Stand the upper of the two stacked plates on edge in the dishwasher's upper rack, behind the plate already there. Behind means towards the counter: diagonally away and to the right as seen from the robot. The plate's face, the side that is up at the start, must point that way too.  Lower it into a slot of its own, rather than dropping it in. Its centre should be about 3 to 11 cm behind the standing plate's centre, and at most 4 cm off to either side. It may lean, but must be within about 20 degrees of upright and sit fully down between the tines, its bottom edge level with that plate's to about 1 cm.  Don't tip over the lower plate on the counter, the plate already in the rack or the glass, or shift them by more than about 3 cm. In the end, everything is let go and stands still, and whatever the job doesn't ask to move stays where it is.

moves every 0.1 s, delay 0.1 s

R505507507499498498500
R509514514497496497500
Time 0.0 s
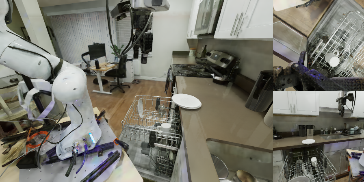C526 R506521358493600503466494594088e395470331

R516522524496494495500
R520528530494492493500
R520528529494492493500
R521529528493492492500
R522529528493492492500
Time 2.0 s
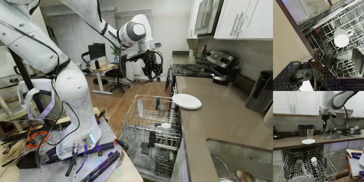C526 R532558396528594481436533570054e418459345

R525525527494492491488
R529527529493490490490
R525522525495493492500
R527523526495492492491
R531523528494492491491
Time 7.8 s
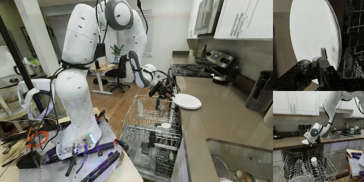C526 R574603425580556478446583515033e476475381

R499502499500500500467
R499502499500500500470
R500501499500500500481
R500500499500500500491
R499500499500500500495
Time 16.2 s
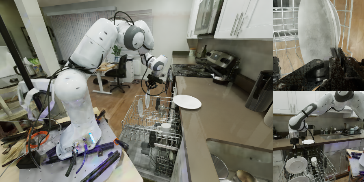C526 R529614480464593509410463524005e489493391

R505548503
R507549502
R507537502
R504534502500498497496
R502531503499498496496
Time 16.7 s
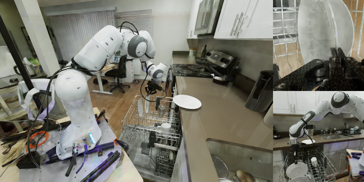C526 R529628481463592509411462524005e493501394

R500529503499498495496
R500522502499498496496
R500520501498498496496
R500518499498499496496
R501517499498499495496
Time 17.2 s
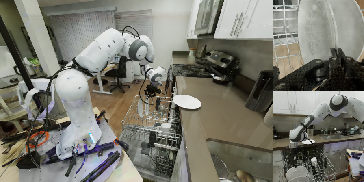C526 R528637482466593510410464524005e493506397

R500514499498499496496
R500513498498500497496
R499513498498500497496
R500514498498500497496
R500515497498500497496
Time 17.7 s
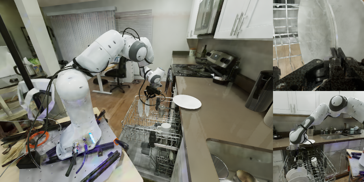C526 R528641482468594509409467523005e493507398

R499514497497500498496
R499511497498500498496
R500508498498500498496
R500506499
R500505499
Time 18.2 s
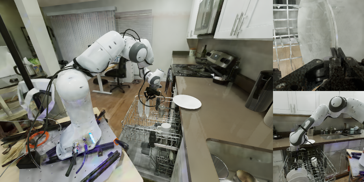C526 R528644482469595509408467523005e493509399

R500505499
R500504499
R499503500
R499502501
R499502500
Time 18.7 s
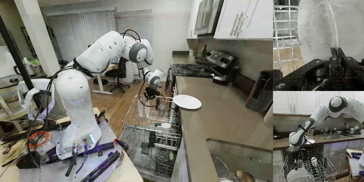C526 R528644482470595507408469523005e493509399

hold
hold
hold
hold
hold
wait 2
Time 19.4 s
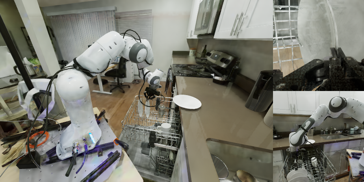C526 R528644482470595507408469523005e493509399

hold
hold
hold
R500502500500500500528
R500502500500500500528
R500502499500500500525
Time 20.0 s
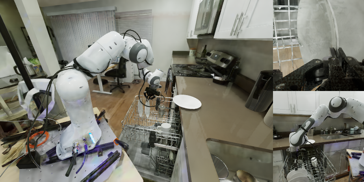C526 R528645482470595508408469524012e494509399

R501499500500500500516
R502495500500500500506
R502494500
R502494500
R500495500
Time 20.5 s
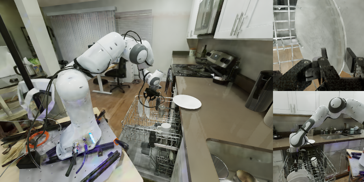C526 R528646482470595508408469524033e494510399

R500495499
R499496498
R498496498
R498496498
R498489497
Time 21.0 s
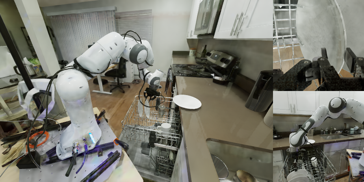C526 R528646482470595508408469524033e494510399

R499482497
R500469497499500500518
R500459496499500500518
R500451495499500501540
R498446494499501501538
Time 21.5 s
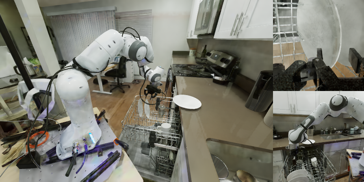C526 R530637483471595508407470523049e492505398

R497445493499501501536
R496445492500502502526
R493462493500502502516
R491479494500502502507
R490495495500502502500
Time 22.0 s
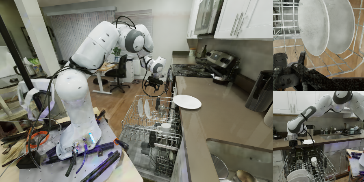C526 R533618482472596507407471522089e489496394

R489503496500502503500
R490505497500503503500
R492503499501503503500
R494502499
R497500500
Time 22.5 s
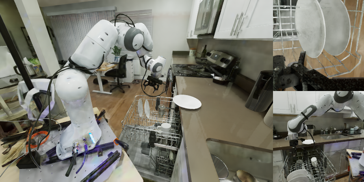C526 R531617481470595506408469523089e488494393

hold
R500499502
R501499502
R501499502
hold
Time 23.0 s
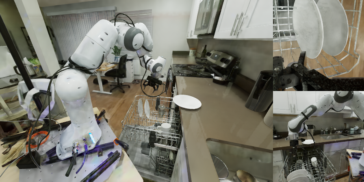C526 R530617481469595507408468524089e488494393

hold
hold
hold
hold
hold
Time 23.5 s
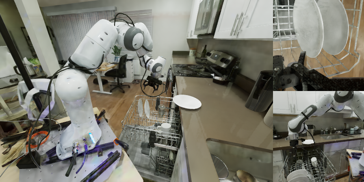C526 R530617481470595508408469524089e488493393

hold
hold
hold
hold
hold
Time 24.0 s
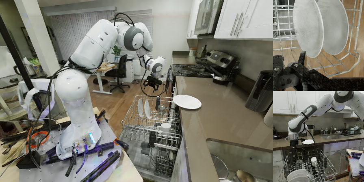C526 R530617481470595508408469524089e488493393

hold
hold
hold
hold
hold
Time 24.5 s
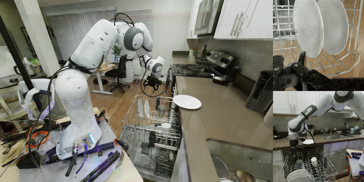C526 R530617481470595508408469524089e488493393

done
